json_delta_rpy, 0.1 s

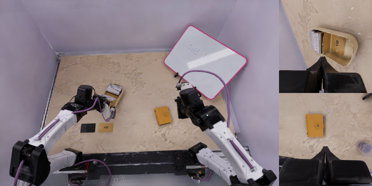R 206 -227 180, 58 9 -81, 15 -99 -1, 0. L 318 160 119, 43 -57 -70, -68 30 -66, 0. Camera -86 -27 938, 47 0 -88, -4 -100 -2

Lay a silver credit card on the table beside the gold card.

{"left": {"position": {"x": -0.4, "y": 0.0, "z": -0.7}, "grip": 0.00}}
